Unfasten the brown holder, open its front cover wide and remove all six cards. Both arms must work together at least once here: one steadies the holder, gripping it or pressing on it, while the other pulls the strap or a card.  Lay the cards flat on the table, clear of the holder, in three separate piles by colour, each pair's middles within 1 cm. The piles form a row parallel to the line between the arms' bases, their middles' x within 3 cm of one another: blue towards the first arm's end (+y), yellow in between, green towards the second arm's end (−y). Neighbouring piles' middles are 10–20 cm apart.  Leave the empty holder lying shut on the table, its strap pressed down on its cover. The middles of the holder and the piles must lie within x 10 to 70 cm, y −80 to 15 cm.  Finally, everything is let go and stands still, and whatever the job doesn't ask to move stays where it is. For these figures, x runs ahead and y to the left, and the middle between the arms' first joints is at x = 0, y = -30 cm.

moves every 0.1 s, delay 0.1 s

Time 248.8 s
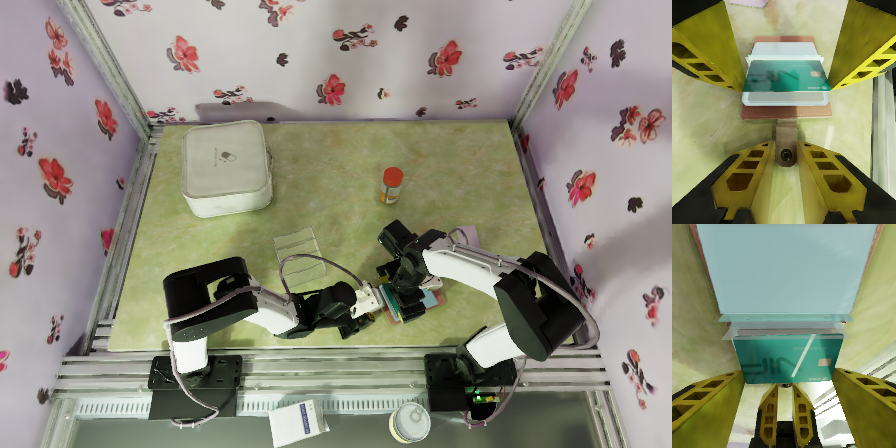C559 R534734338483598492540499408084 L522741331570565528537500407020

R521481522502505497500
R526490517500505496500
R529495516499503496500
R530498518500502497500
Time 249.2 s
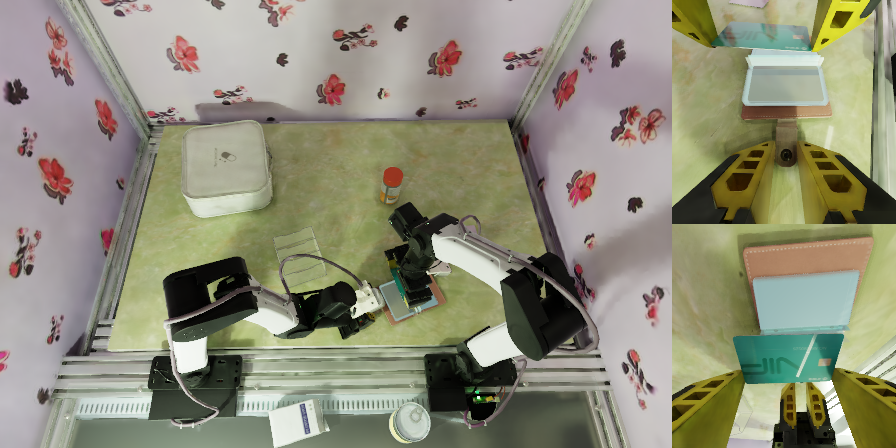C559 R540729345484599496533501406084 L522741331570565528537500407020

R531500522500503497500
R532502523499503497500
R532504524498502497500
R531504523498502497500
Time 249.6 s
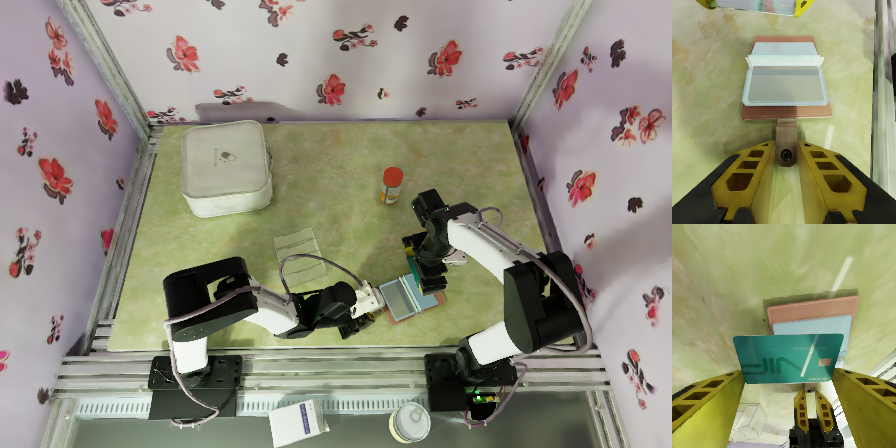C559 R551729354485599499525503403084 L522741331570565528537500407020

R531504523498502497500
R531504523498502497500
R531505522498502497500
R532505523498502497500
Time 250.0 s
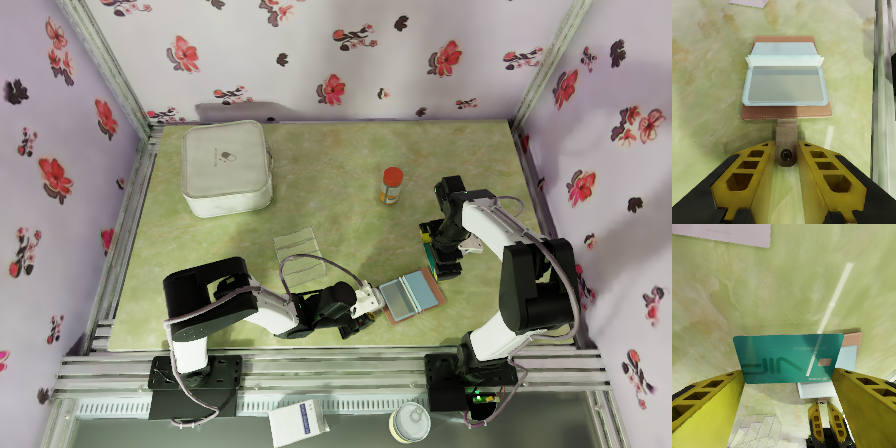C559 R560729362487599500520503402084 L522741331570565528537500407020

R532505523498503497500
R530505523497503497500
R531506523497503497500
R532506523496503498500
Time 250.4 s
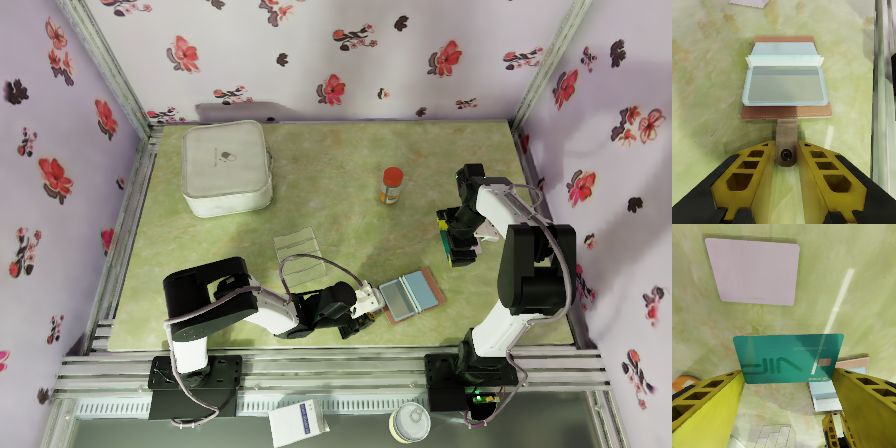C559 R571728371490599502515503401084 L522741331570565528537500407020

R531507521496503498500
R528512519496503498500
R521517514496502498500
R516519510496502498500
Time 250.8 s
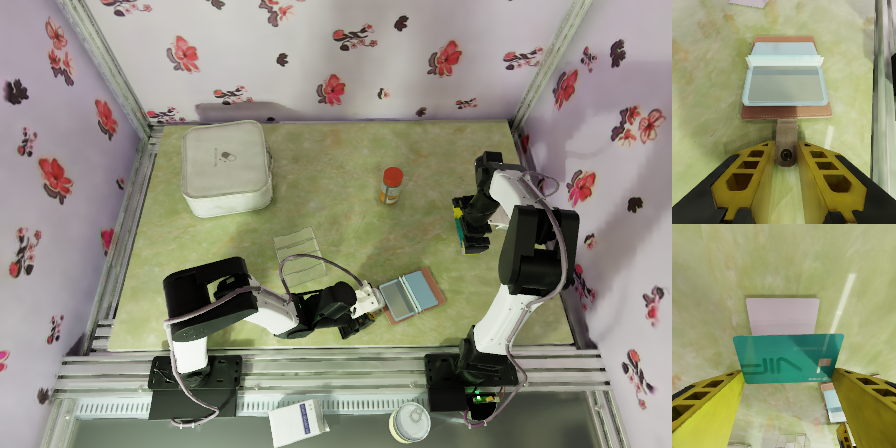C559 R582730380492600502509503400084 L522741331570565528537500407020

R510521505497501498500
R505520504
R502520505
R501521504
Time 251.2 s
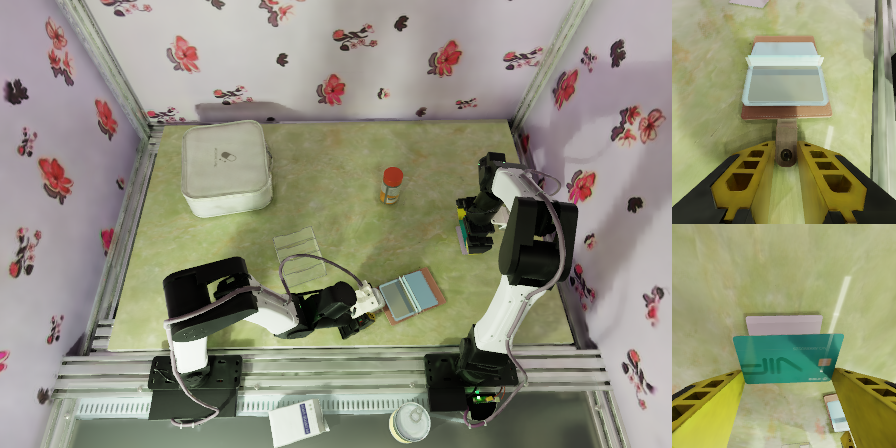C559 R584733381493600500508501400084 L522741331570565528537500407020

R501522502
R500523500
R500523498
R500523498
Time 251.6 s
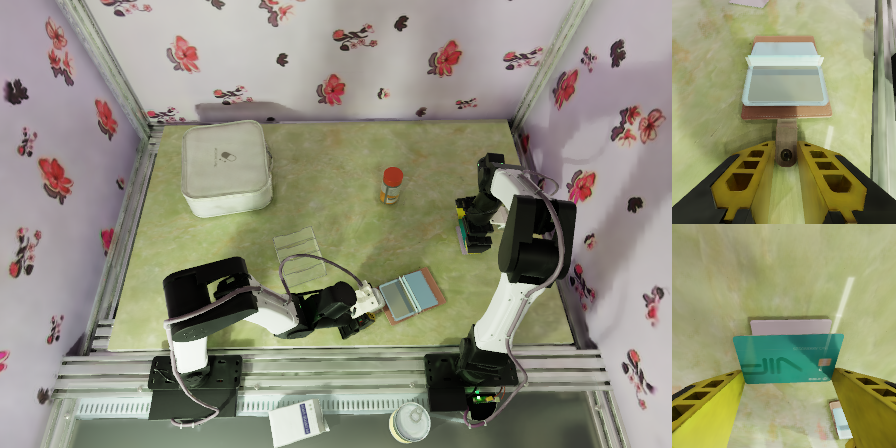C559 R585735382493600501508501400084 L522741331570565528537500407020

R500523498
R500520498
R500518497
R500516497
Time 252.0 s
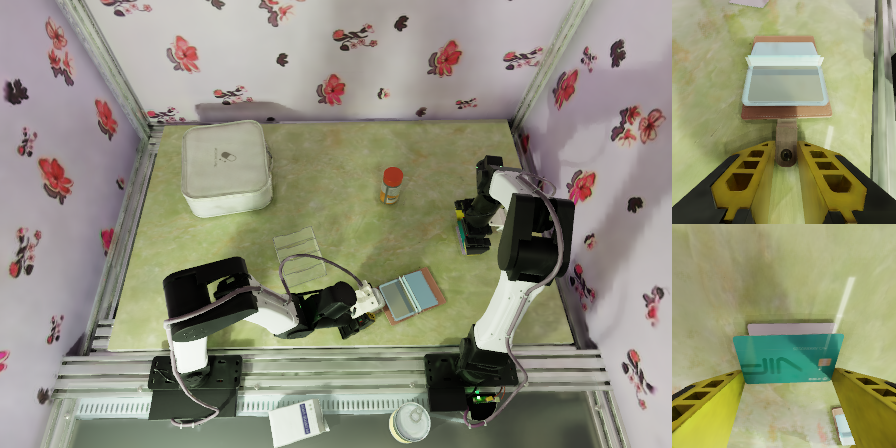C559 R585737382493600501508502400084 L522741331570565528537500407020

R500515497
R500515496
R500515496
R500513497
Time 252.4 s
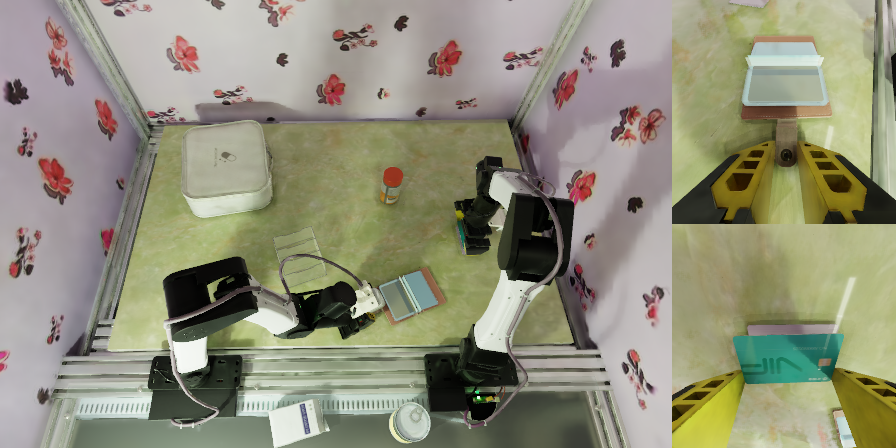C559 R585738382493600501508501400084 L522741331570565528537500407020

R500508499
R500502501
hold
hold
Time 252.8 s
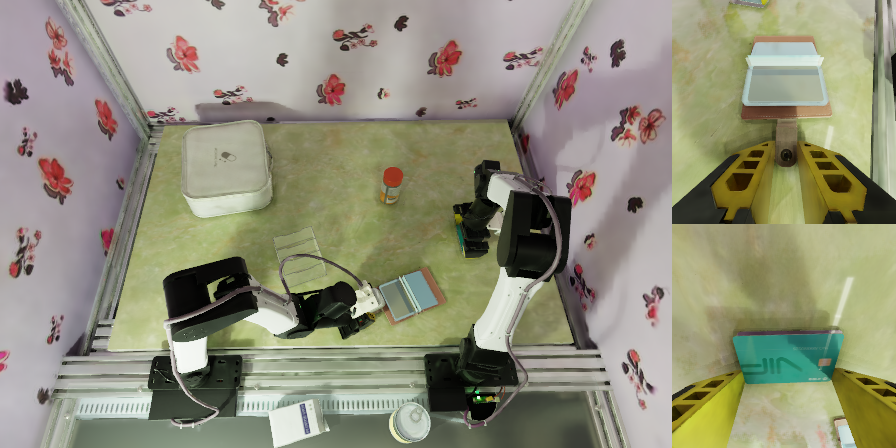C559 R585741382494600499508500400084 L522741331570565528537500407020

hold
hold
R499499499499500499514
R499499499499500499509
R499499499499500500506
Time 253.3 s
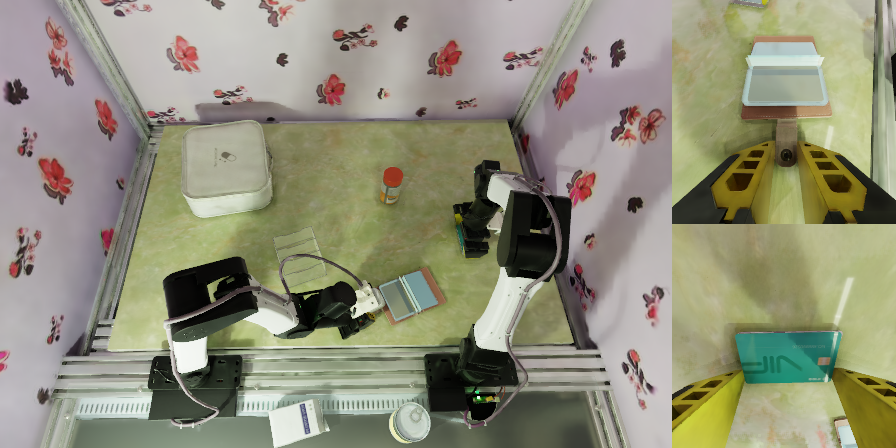C559 R585741382494600499508500400092 L522741331570565528537500407020

hold
hold
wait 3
R499495499
R499492500
